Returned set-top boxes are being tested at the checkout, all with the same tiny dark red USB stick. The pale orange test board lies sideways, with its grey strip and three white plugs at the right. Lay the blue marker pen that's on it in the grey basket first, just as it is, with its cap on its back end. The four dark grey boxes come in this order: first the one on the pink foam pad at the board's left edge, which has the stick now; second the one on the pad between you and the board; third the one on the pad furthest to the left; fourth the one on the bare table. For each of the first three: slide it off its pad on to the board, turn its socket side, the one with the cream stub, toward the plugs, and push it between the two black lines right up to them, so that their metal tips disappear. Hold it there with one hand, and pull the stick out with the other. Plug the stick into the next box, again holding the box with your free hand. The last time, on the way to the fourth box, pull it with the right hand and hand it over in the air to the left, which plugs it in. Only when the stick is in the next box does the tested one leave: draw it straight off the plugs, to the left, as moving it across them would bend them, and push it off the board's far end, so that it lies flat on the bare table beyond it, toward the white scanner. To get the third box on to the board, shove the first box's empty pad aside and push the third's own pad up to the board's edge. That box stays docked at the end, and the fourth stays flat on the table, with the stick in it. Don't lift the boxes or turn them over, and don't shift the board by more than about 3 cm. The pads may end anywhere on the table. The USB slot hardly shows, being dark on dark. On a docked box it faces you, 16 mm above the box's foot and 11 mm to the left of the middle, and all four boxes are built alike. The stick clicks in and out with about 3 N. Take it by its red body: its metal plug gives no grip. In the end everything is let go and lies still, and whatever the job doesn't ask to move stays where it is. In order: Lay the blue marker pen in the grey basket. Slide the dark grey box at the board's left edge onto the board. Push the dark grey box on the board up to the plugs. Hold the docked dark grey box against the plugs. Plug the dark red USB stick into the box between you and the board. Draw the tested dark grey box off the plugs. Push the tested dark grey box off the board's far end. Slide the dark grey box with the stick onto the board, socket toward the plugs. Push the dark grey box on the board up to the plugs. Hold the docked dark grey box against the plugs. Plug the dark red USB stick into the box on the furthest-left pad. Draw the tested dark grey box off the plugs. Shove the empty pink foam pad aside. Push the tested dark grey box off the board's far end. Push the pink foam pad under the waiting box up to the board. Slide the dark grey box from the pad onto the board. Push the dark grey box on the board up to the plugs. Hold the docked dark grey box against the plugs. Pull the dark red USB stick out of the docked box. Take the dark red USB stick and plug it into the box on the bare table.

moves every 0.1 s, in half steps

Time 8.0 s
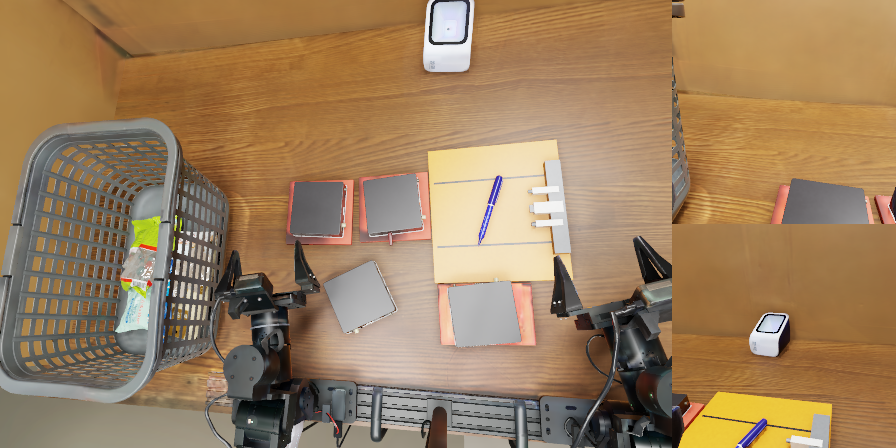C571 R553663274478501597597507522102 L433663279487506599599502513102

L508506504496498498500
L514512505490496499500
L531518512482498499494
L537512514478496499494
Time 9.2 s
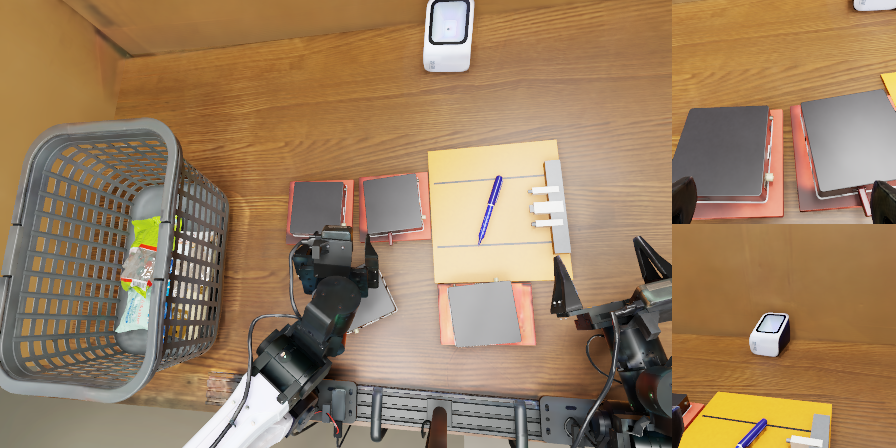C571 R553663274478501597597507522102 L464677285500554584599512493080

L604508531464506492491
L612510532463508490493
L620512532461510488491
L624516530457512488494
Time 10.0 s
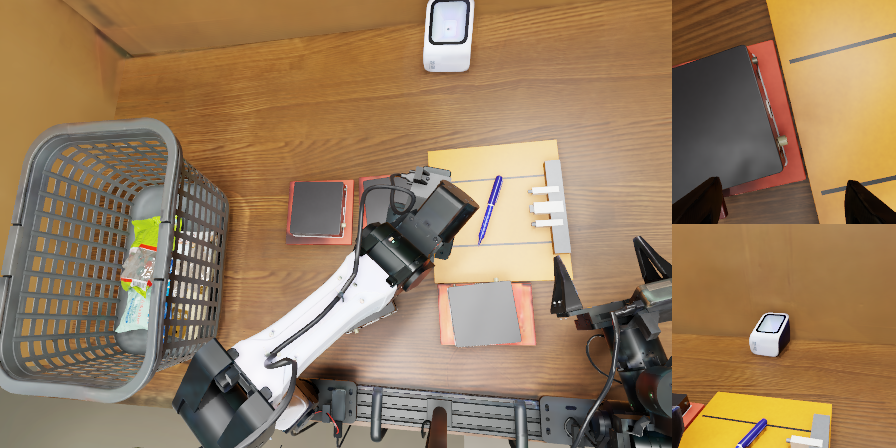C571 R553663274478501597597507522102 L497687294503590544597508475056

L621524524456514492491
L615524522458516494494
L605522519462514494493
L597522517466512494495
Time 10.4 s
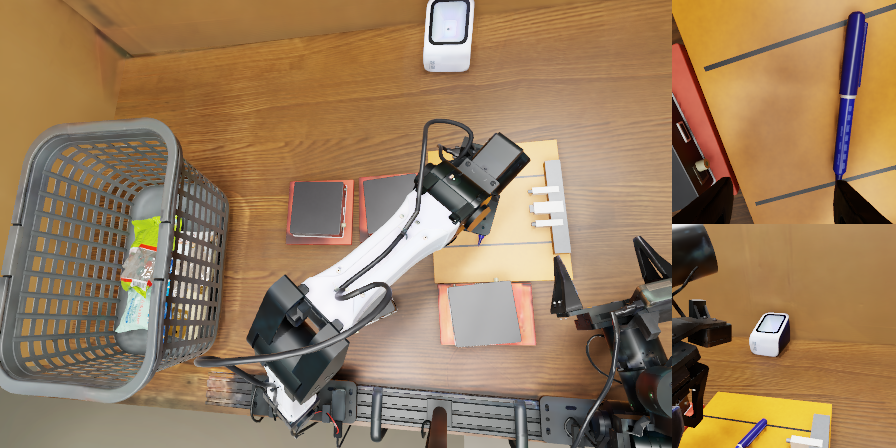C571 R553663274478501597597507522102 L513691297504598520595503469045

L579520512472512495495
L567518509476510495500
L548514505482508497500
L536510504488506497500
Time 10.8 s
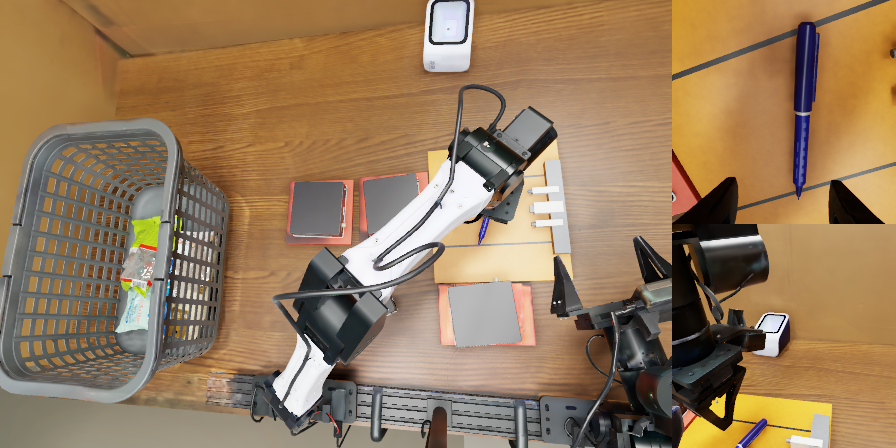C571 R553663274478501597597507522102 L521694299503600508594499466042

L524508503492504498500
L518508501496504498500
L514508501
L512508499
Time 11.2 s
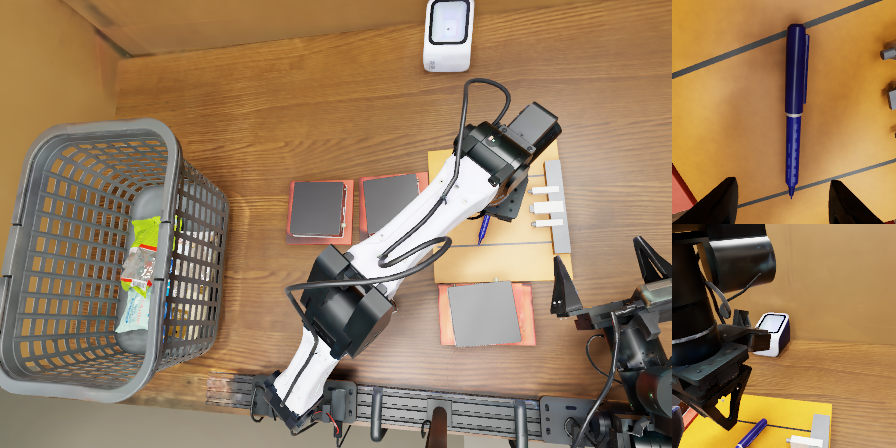C571 R553663274478501597597507522102 L522693299504600506594498466042

L510510499
L510508499
L506506500
hold
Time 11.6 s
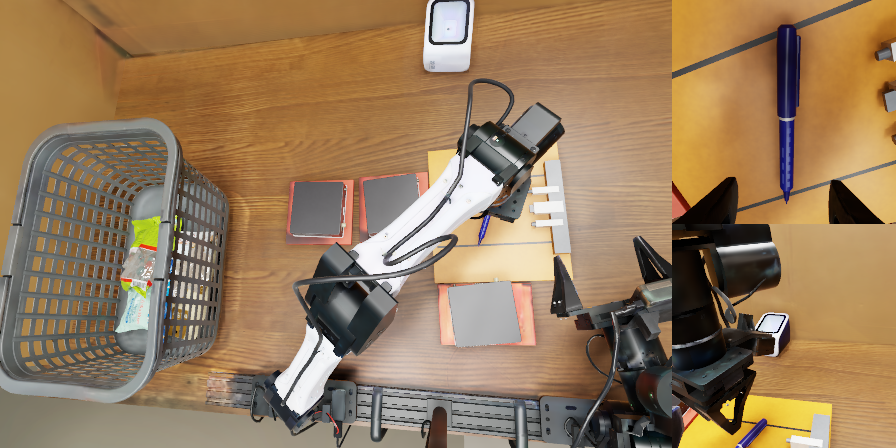C571 R553663274478501597597507522102 L523695299504600505593498464042

hold
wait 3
L500524498496498502500
L502548496492496506500
L502572494490496509500
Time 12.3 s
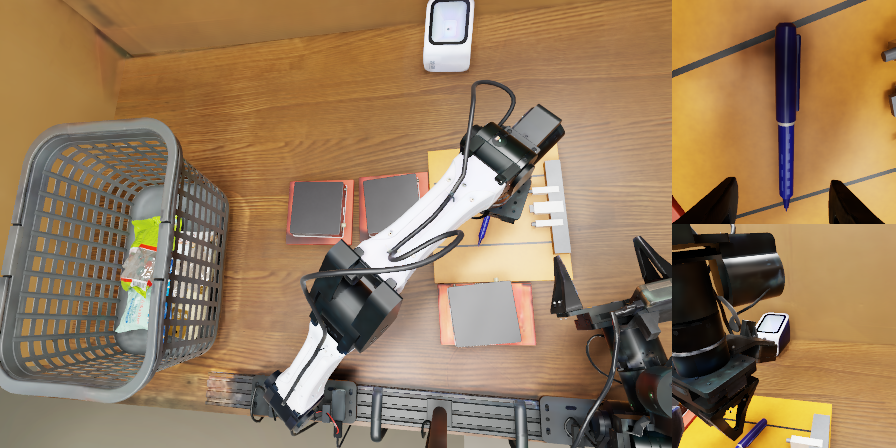C571 R553663274478501597597507522102 L523699299502600502593499464042

L500580492490496509500
L502570496496496504493
L498564496498496502493
L494546492498496502477
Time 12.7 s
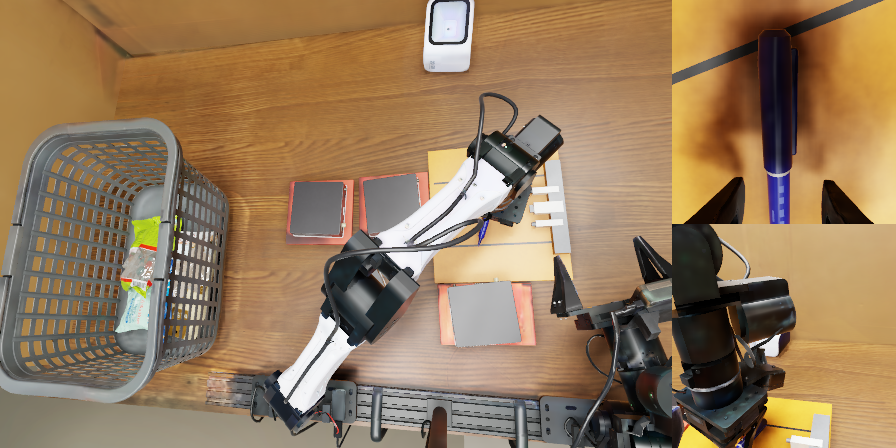C571 R553663274478501597597507522102 L525709299501600501593499464030

L489530491496496504480
L490518493496496504491
L492514494498496504500
L492514492498496504500
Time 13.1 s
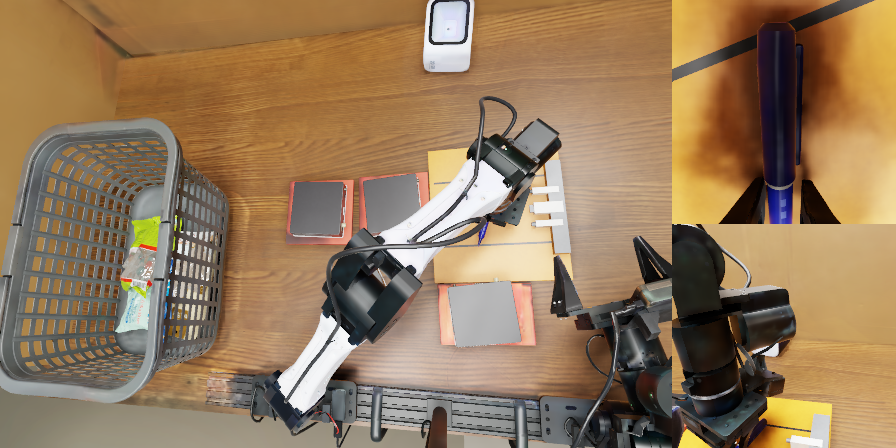C571 R553663274478501597597507522102 L524710299501600501593500464016

L492512494
L492512494498496502491
L494510494498496502491
L494510492
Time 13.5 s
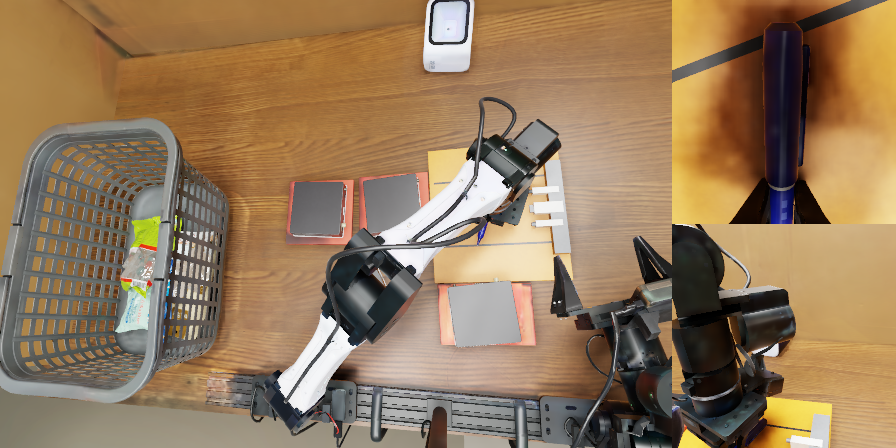C571 R553663274478501597597507522102 L524710299500600501594500465010

L496510492
L496510492
L500468498502500496500
L506424502508500492500
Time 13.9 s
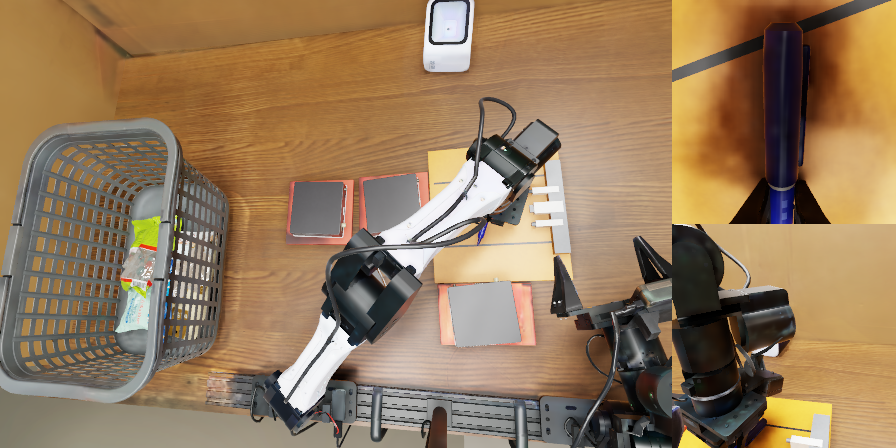C571 R553663274478501597597507522102 L524710299500600501594500466010

L504398502509500489500
L508372506513500485500
L513378511513500483500
L515394511511500485500
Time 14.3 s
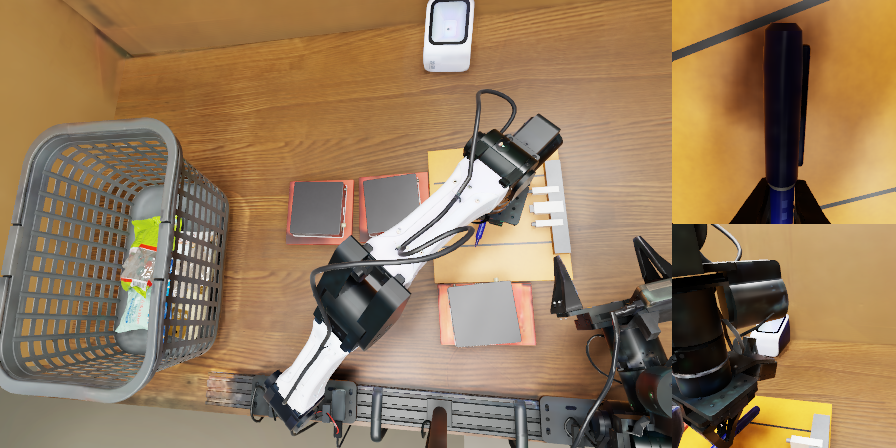C571 R553663274478501597597507522102 L522702297500600501594500466010

L513422511509500487500
L513438511509500489500
L513444511509500489500
L513444511509500489500
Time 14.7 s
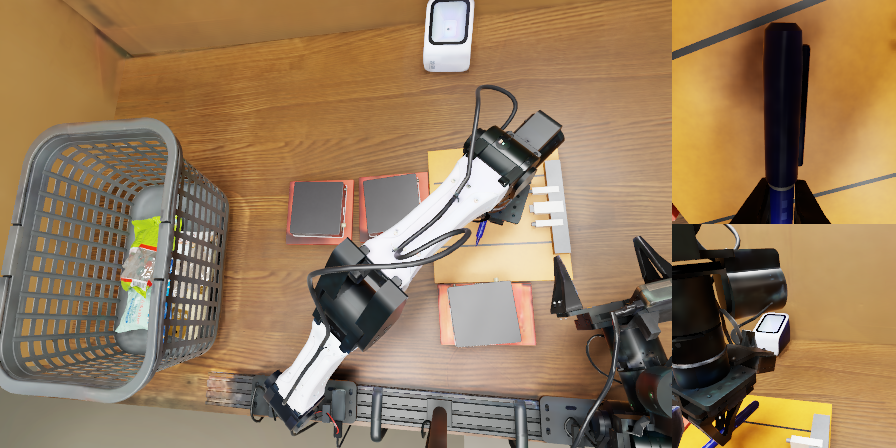C571 R553663274478501597597507522102 L522700297500600501594500466010

L513444511509500489500
L513444511511500489500
L511450511509500489500
L506462508508500494500
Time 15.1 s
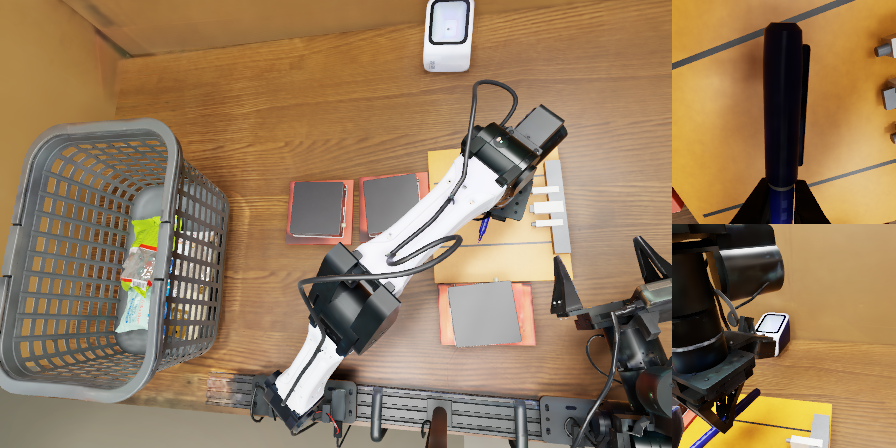C571 R553663274478501597597507522102 L524694298504600504594498466010

L504482504
hold
L498506498
L498506498
L498506500
L498506500
L498506500
L498506500
L498506498
L498506498
L498506498
L472504503500502504500
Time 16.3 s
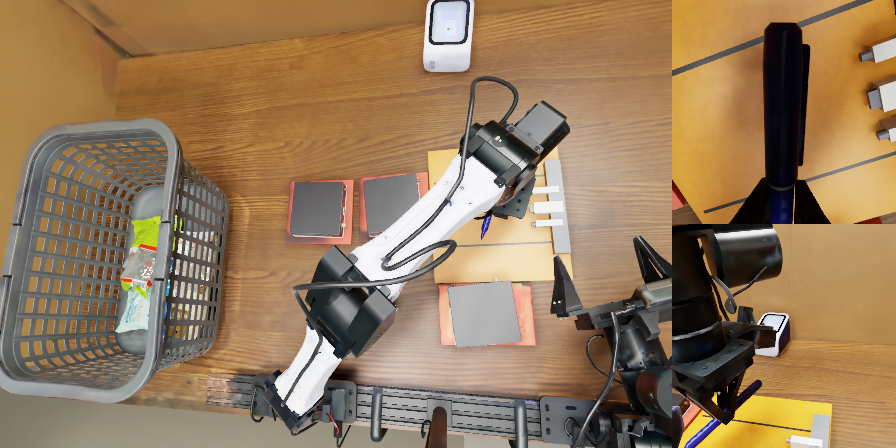C571 R553663274478501597597507522102 L524692298505600505594497466010

L444502511502502506500
L418478510508504506500
L405446517516508501500
L387412520524510501500
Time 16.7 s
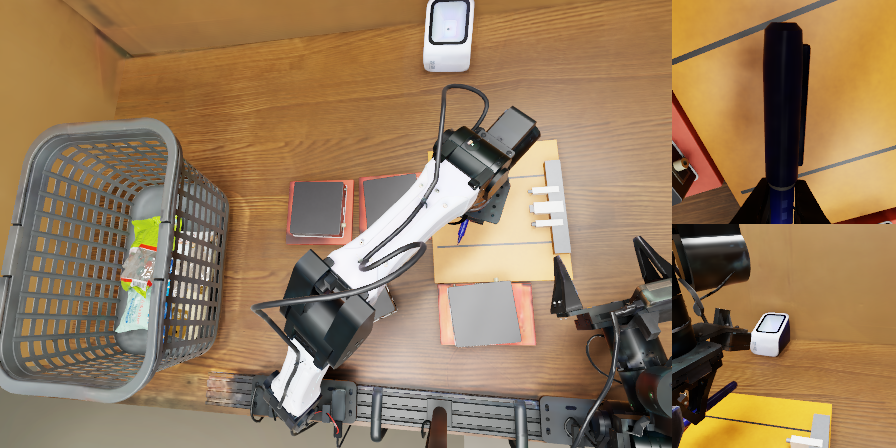C571 R553663274478501597597507522102 L513690297503600506594500465010

L377400520528512501500
L369402519528514501500
L365408517526514503500
L362414511522516507500
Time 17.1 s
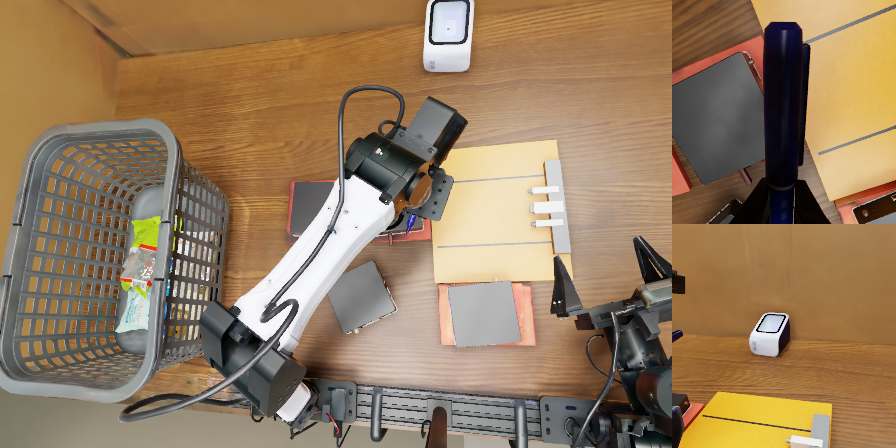C571 R553663274478501597597507522102 L492673299506598520593502462010

L362416505520518507500
L364418501518520507500
L370418501520520503500
L376408506524520501500
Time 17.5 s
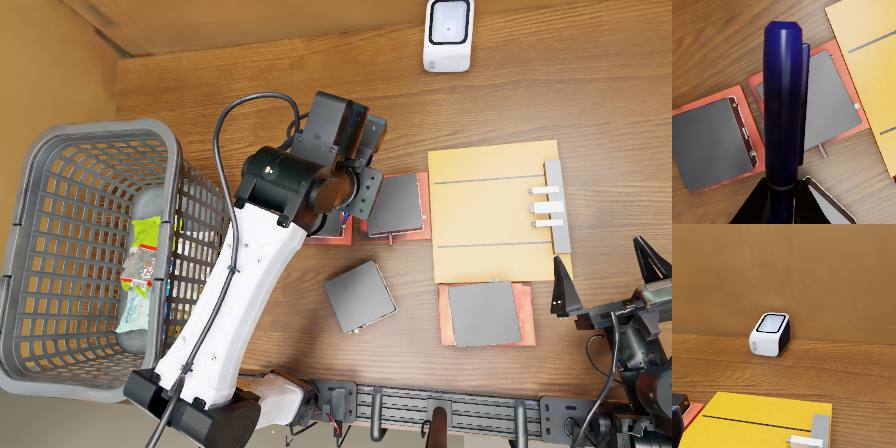C571 R553663274478501597597507522102 L470657301506595532591507460010

L378400508526522501500
L378400510526522503500
L381394514528524503500
L376410512522520503500
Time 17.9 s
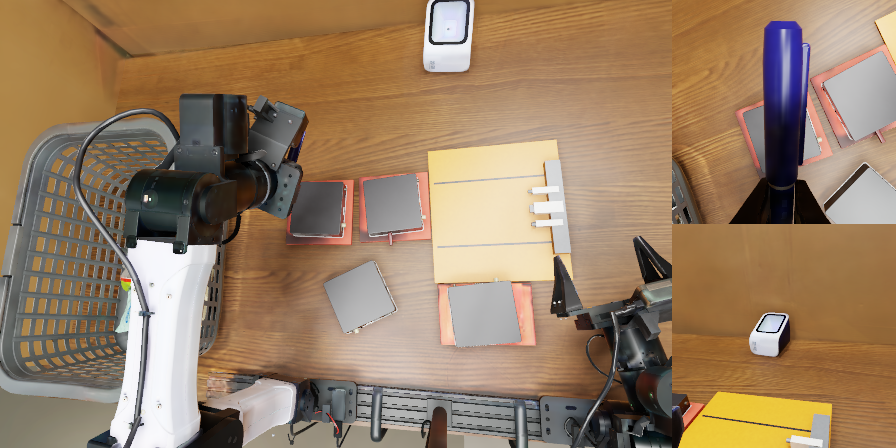C571 R553663274478501597597507522102 L447641302507590542590513458010

L372424511518516505500
L364444501512506505500
L356458496508498508500
L347480484501488510500
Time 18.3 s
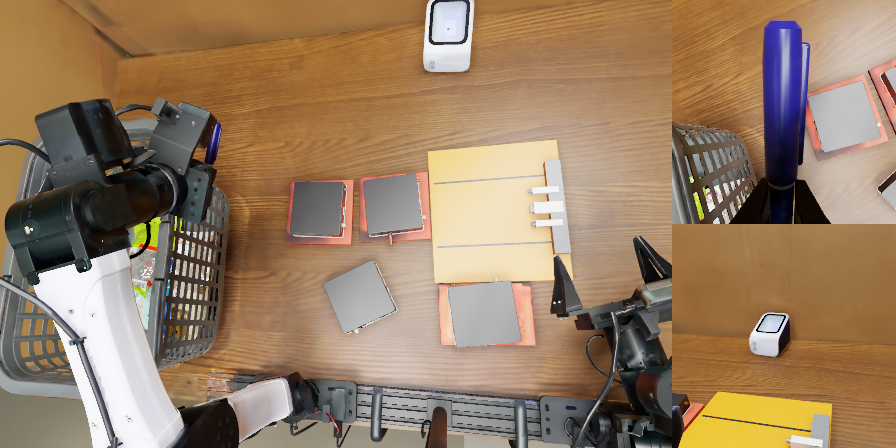C571 R553663274478501597597507522102 L422631300501588548592518465010

L342494474495480514500
L342502466493474514500
L340504462491472515500
L338504460491470515500
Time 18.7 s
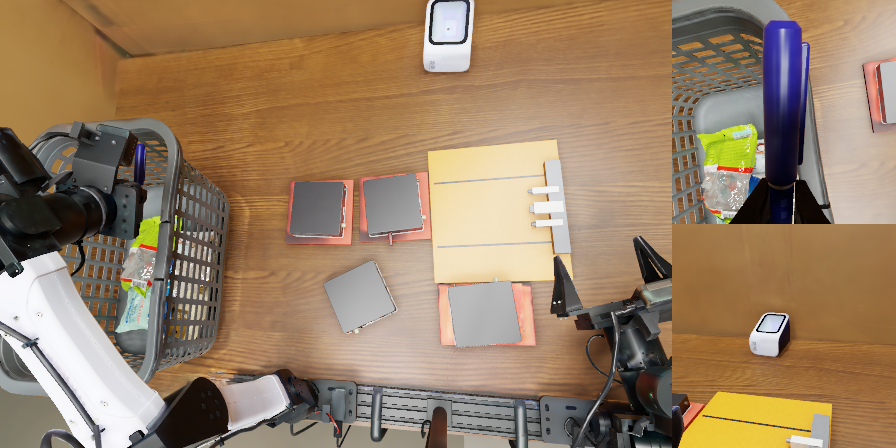C571 R553663274478501597597507522102 L395630293487589544596522482010

L338506458491468515500
L358510461489472513500
L376514462489474511500
L402534469486480505500
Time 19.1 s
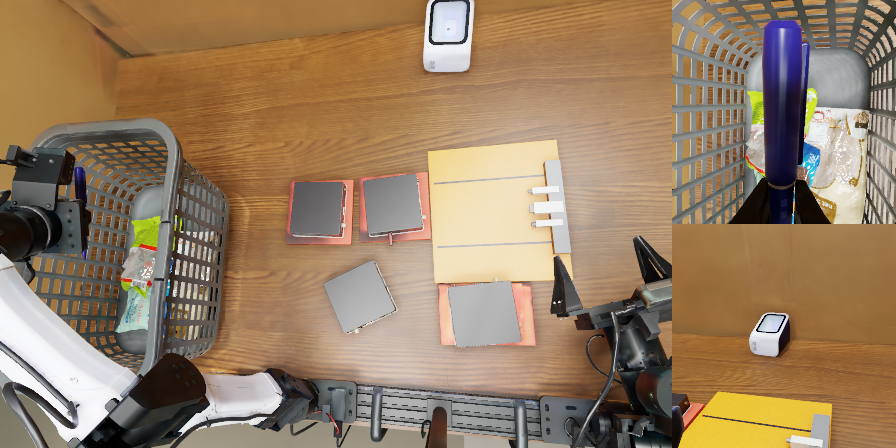C571 R553663274478501597597507522102 L374631286476590537596527499010

L418552472486484499500
L452568472486490495500
L478580469483496491500
L508614468477502481500
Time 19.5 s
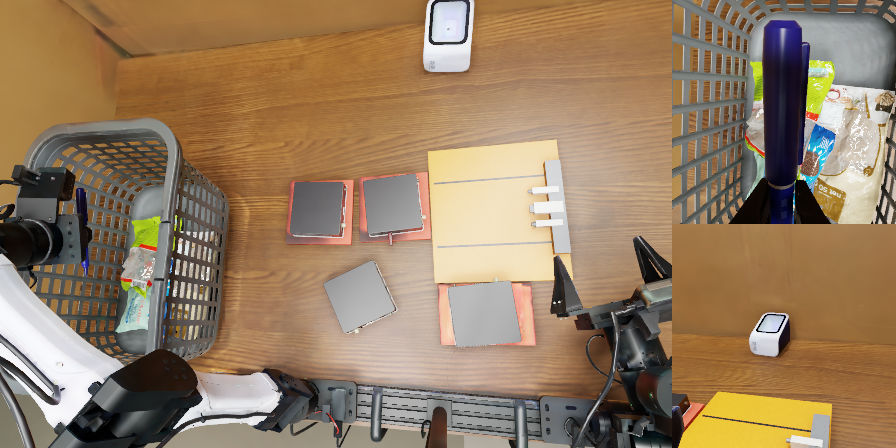C571 R553663274478501597597507522102 L368643282479594527598522503010

L522624469475504479500
L531648472473506475500
L531666476468508472500
L531664472468508470500
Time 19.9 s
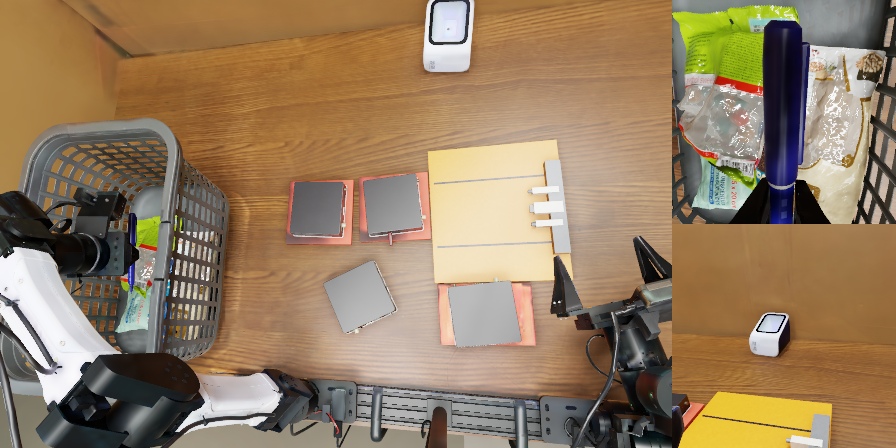C571 R553663274478501597597507522102 L372666277493599513600507499010

L529660472468506470500
L527646475473506473500
L525628477477506477500
L521596485487506485500
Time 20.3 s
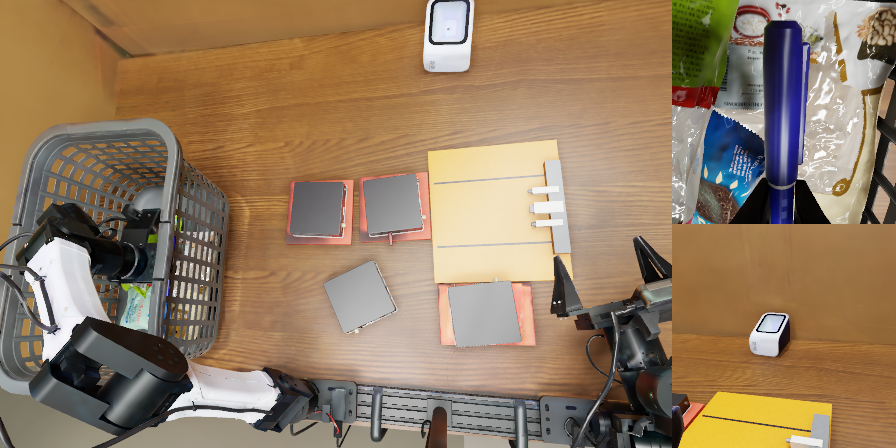C571 R553663274478501597597507522102 L376687274507600500600493499010

L518574493493504488500
L510550499500504494500
L504538506502504498500
L504528506
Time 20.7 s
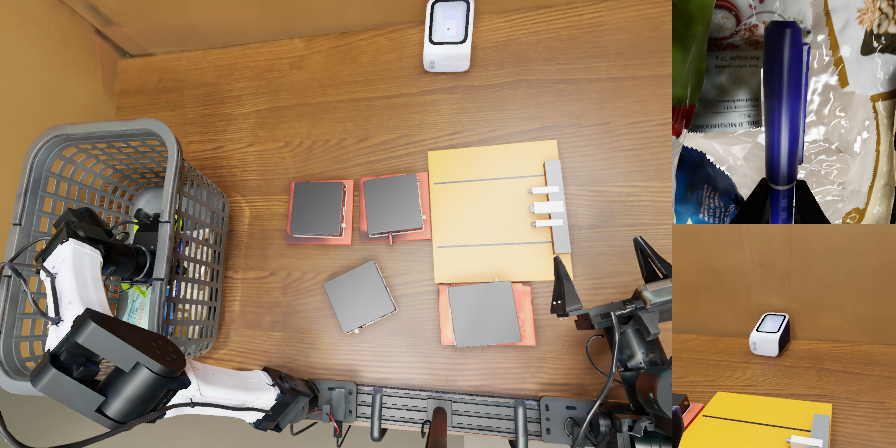C571 R553663274478501597597507522102 L377693274507600500600493498010

L508524502500504494500
L508522500498502494500
L508522500498502494500
L508522500498502494500
L508522500498502494500
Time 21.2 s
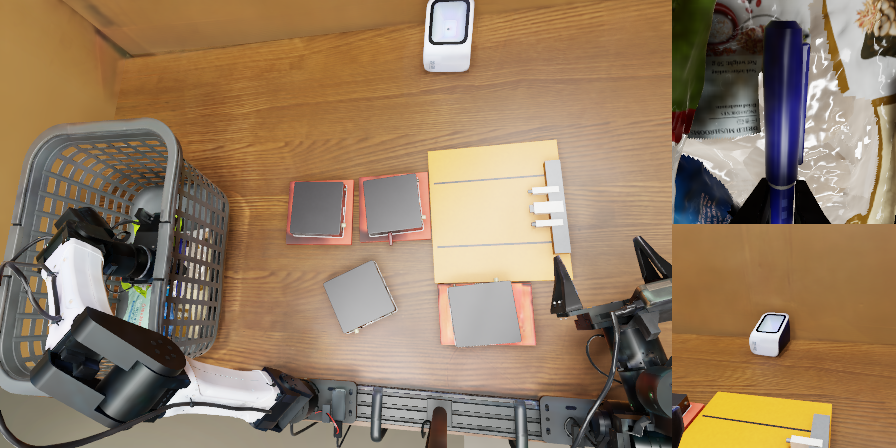C571 R553663274478501597597507522102 L377694274507600500600493498010

L508518500500502494500
L508514500
L506510498
L506508498
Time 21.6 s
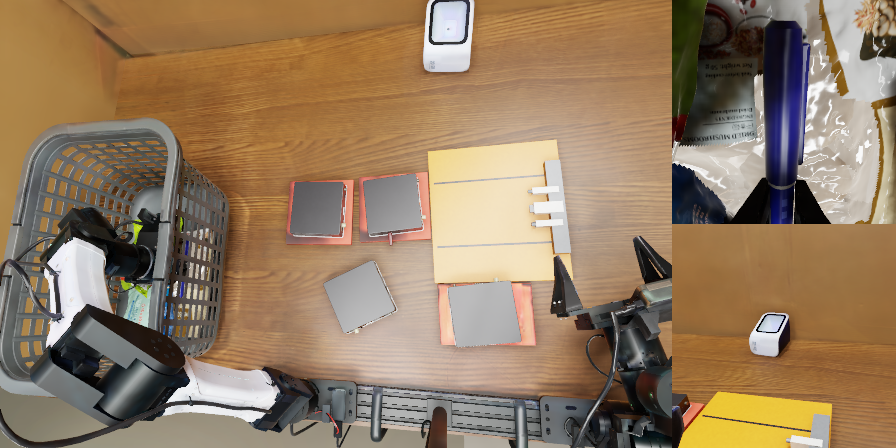C571 R553663274478501597597507522102 L377695274508600500600492497010

L504506498
L504506498
L504504498
L502504498
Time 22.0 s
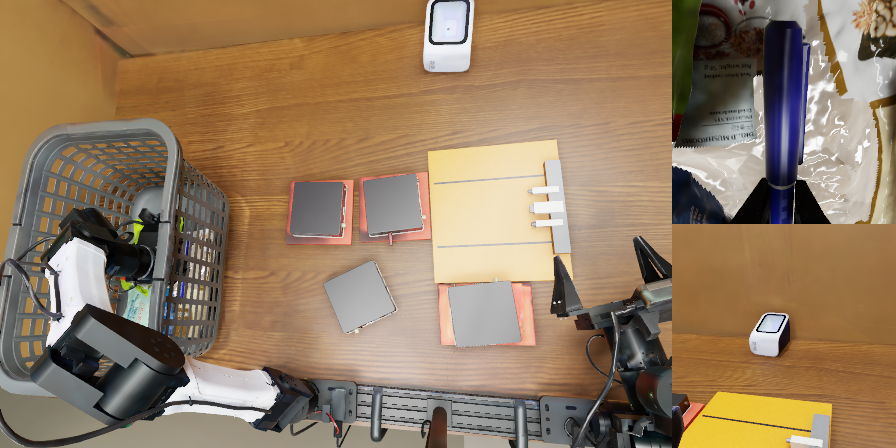C571 R553663274478501597597507522102 L377695274508600500600492497010

L502504498
hold
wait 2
L500502498498500500515
L500502498498500500515
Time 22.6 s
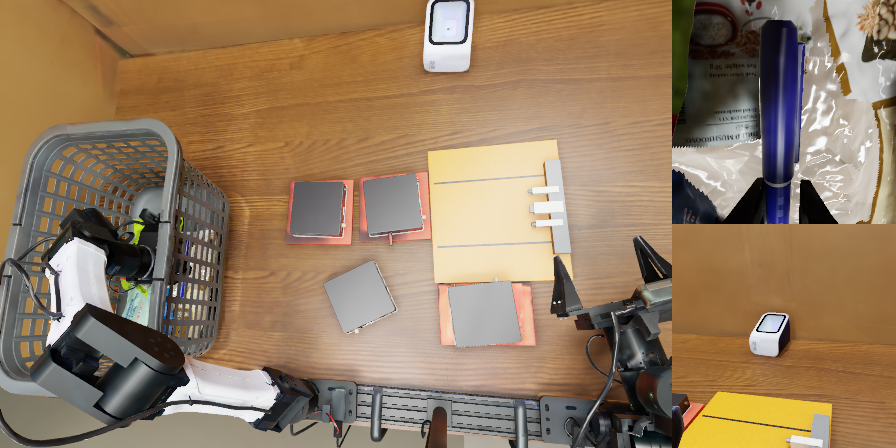C571 R553663274478501597597507522102 L378695274509600500600491497019

L500502498498500500509
hold
hold
hold
L480462503504498504500
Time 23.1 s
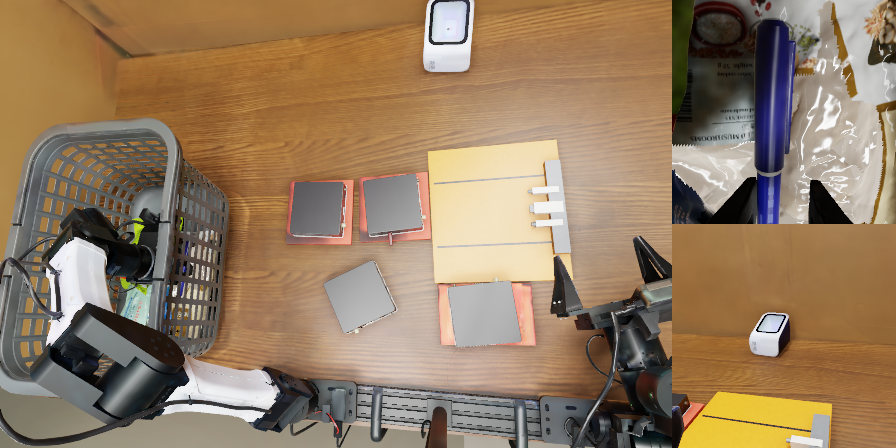C571 R553663274478501597597507522102 L378695274509600500600491497023

L462424508509498510500
L455384514511500509500
L443356521513500513500
L451326525523500521500
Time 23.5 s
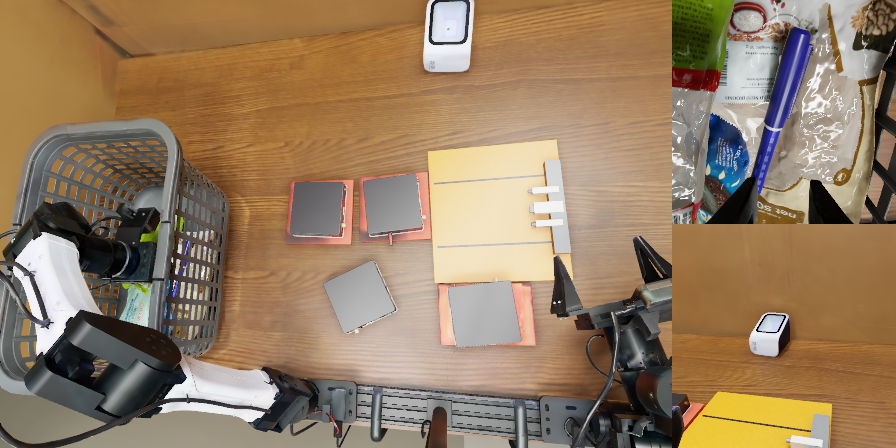C571 R553663274478501597597507522102 L375681274511599499599489497023

L467312524531502526500
L484302537546506538500
L497290550559510547500
L506288548563506551500
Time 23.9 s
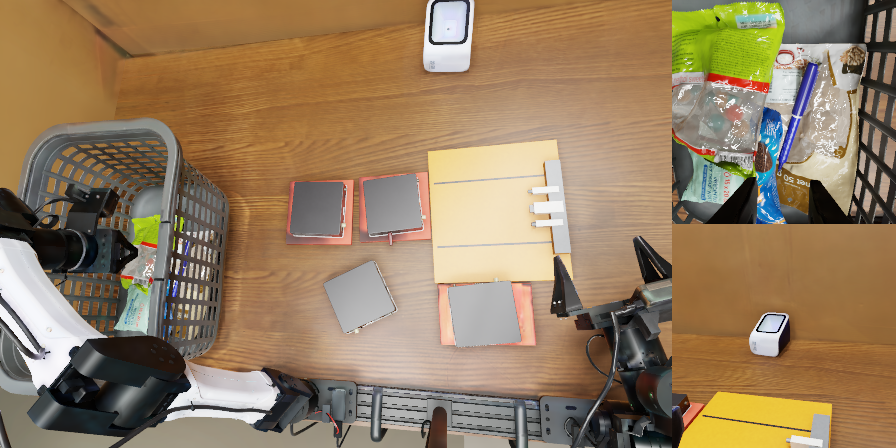C571 R553663274478501597597507522102 L371657279498599516600503495023

L514296539563504547500
L532328530554504535500
L544352528550504527500
L573392524539506512500
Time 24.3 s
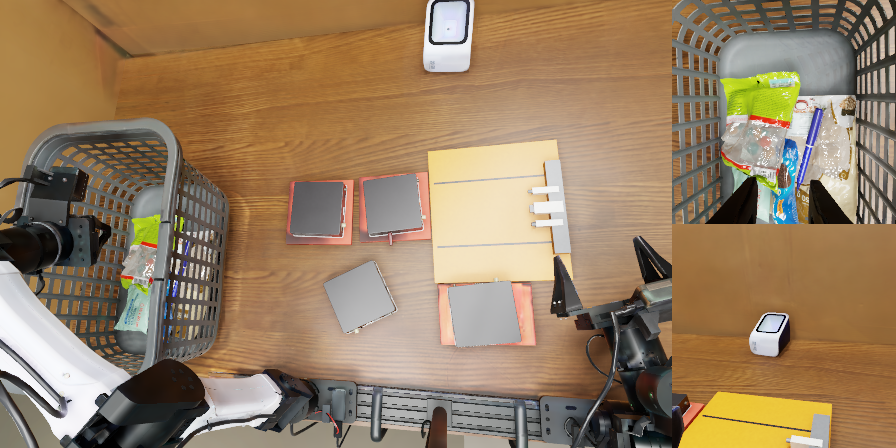C571 R553663274478501597597507522102 L376638285486592537598517494023

L597420517532508502500
L631442513528512493500
L653454512525514485500
L665456513525516481500
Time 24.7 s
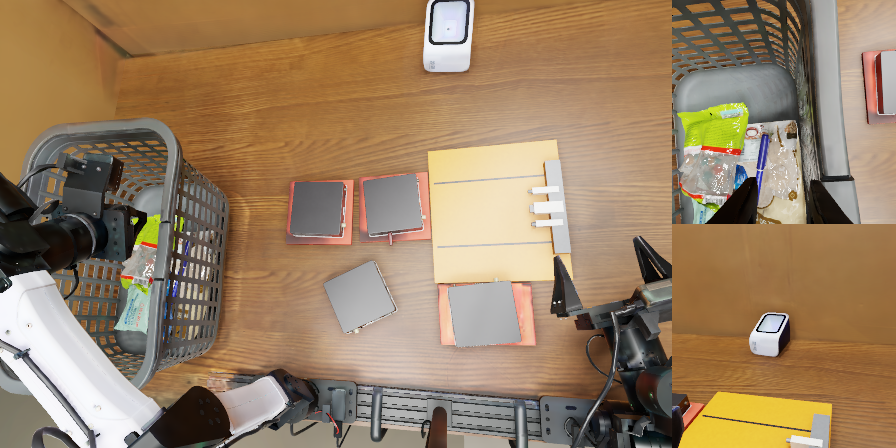C571 R553663274478501597597507522102 L397636288497589545598511485023

L665456511525516481500
L657470512521522485500
L649484512516530491500
L629522517504544504500
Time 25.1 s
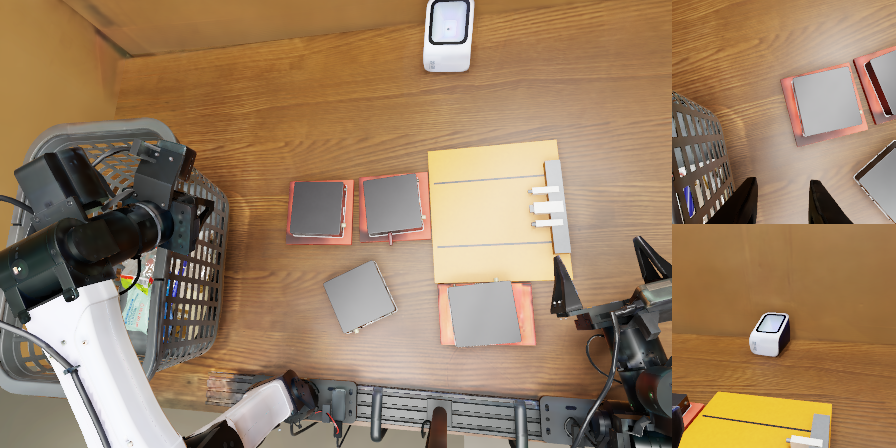C571 R553663274478501597597507522102 L423638292514587547594503466023

L611550522495556514500
L593576523487568527508
L580590528486580537508
L576600528484588541522
